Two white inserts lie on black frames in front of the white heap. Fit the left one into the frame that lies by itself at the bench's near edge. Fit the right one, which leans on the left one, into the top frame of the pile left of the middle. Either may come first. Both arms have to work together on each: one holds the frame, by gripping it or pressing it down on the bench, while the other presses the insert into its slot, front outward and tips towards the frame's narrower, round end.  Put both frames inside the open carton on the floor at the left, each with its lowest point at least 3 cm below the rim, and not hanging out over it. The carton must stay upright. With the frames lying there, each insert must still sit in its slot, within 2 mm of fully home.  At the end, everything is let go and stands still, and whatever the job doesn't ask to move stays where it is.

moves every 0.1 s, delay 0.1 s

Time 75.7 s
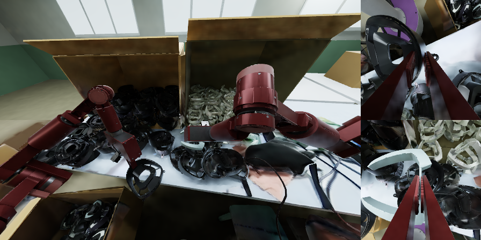C542 R520593321488582556599510506002e613559291 L447611297512595472418525552013e369584280 E500542

L503512495501488502490e498514493
L503514493501485502490e497517490
L504516492502482502490e496520488
L504517491502480501490e496522485
L504518490501478501490e495524483
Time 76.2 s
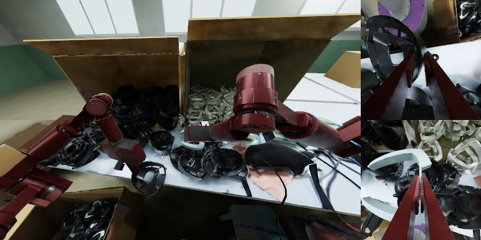C542 R520593321489582556599510506002e614559291 L448617295514596478407521531013e369591277 E500542

L505517490501476500490e496524482
L505516490502475499490e495524481
L504514490501475499490e496523480
L504512490500475499490e497521480
L504510490500475498490e496519480
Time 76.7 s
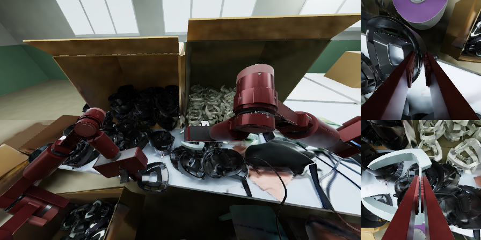C542 R520593321489582556599510506002e614559291 L451626289523597490404521482013e366604267 E500542

L503508491501478497490e496518480
L503507492500480497490e497516481
L502505494499482497490e497513484
L501503495500485497490e497510486
L501502496500489498490e498508489
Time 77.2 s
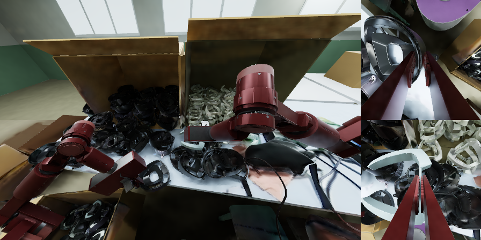C542 R520593321489582556599510506002e614559291 L453630286530595501420526446012e365612258 E500542

L500501498500494499490e499504494
Le499502497
hold
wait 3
R493502498500497499499e495502501
R477509494499491497499e484508502
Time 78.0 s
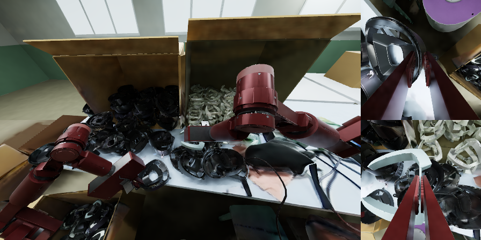C542 R520593321489582556599510506002e614559291 L453630285532595504425528441012e364614255 E500542

R458518488499484496499e471517502
R443523482499478496499e462523501
R434526475499475496499e456526498
R433524471500475496499e454525496
R439520470501477496499e457523493
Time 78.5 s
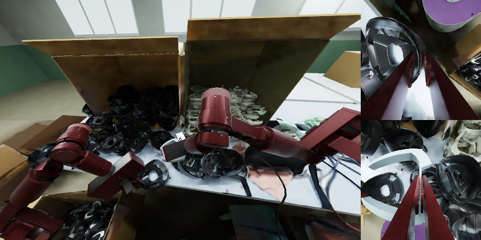C542 R494603313476584548591502542001e597569291 L453630285532595503425528440012e364614255 E500542

R452514475501482498499e466518493
R470508483500489499499e480510495
R489503493500496500499e492503498
R498500499
hold
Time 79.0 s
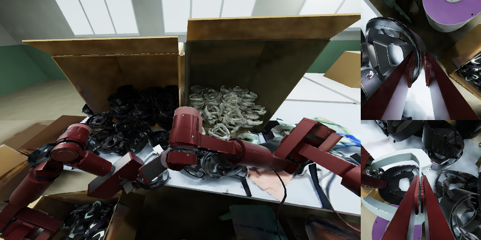C542 R476609304468585542579499562002e584577289 L453630285532595503425528440012e364614255 E500542

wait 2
R495514498501498500499e501507498
R488539494502495501499e503522493
R488542492502495501499e504524491
R495522495e502512495
R499504499
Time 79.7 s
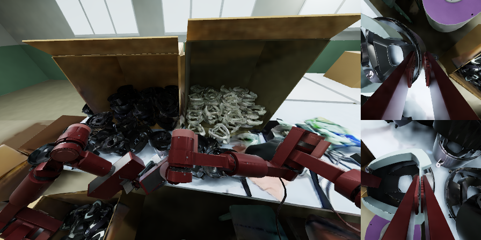C542 R472622301465583542575498566002e584583287 L453630285532595503425528440012e364614255 E500542

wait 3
R500501501
R501503501
R501503501
R500503500501500501499
R500503501
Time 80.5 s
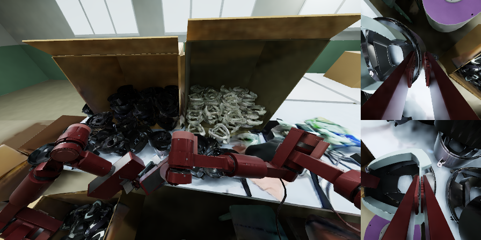C542 R472622301464583542575498566002e585584286 L453630285532595503425528440012e364614255 E500542

R501503501
R501503501
R501503501
R500502500
R500502500
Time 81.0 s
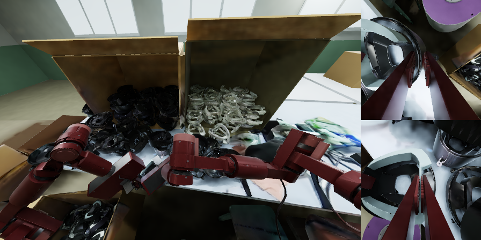C542 R472624302464583543575498566002e586585286 L453630285532595503425528440012e364614255 E500542

R500502501
R500502501
R501503500
R501503500
R500502501
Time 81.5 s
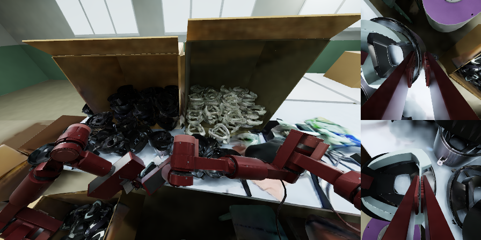C542 R472625302464583543575498566002e586586286 L453630285532595503425528440012e364614255 E500542

R500502501500501501499
hold
hold
hold
hold
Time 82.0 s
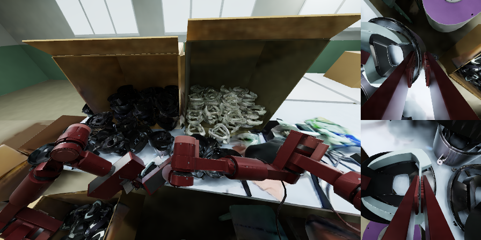C542 R472626302464582543576499565002e587586285 L453630285532595503425528440012e364614255 E500542

R500500499501499499499
R500500499501497498499
R499502499
R500502500
R500502500
R500502500
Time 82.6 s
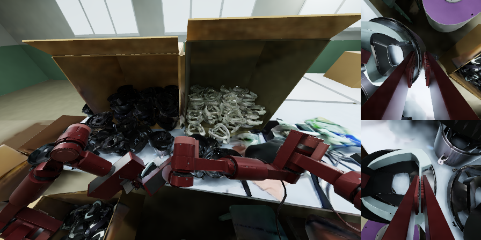C542 R472627302464583543574497567002e587586286 L453630285532595503425528440012e364614255 E500542

R500502500
R500502500
R500502500
R500503500
R500503500
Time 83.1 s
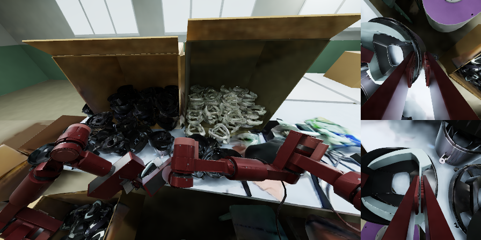C542 R472628302464583543574497567002e587586285 L453630285532595503425528440012e364614255 E500542

hold
R500502500
R500502500
hold
hold
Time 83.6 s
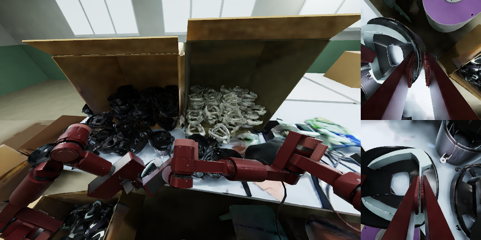C542 R472629302463582543574498567001e587587285 L453630285532595503425528440012e364614255 E500542

hold
hold
R500500500500500500514
R500500499500500500510
hold
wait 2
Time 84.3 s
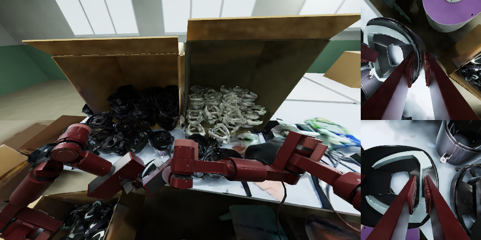C542 R472629302463582543574497567011e587587285 L453630285532595503425528440012e364614255 E500542

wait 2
R500493500
R500485500
R501489502
R502496503
R503499503
R503499502
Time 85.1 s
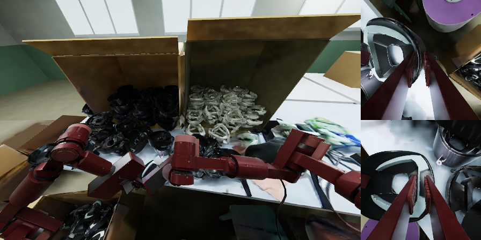C542 R473626303464583543574497567011e587585286 L453630285532595503425528440012e364614255 E500542

R502499502
R502500502
R502500502
R502499502
hold
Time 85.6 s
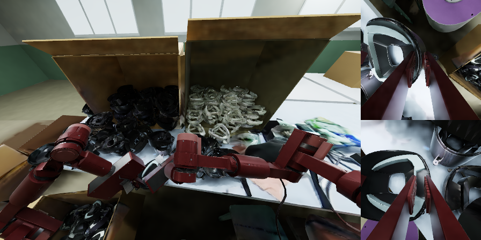C542 R474626304464583543574497567011e588585286 L453630285532595503425528440012e364614255 E500542

R500500501
R500502500
R500502500
R500502501
R500502500
R500502500
R500502500
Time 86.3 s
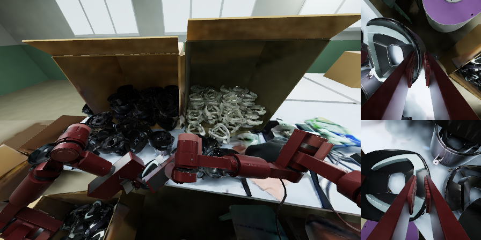C542 R474626304464583543574497567011e589585286 L453630285532595503425528440012e364614255 E500542

R500502500
hold
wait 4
R499501500
R499502500
R499502499
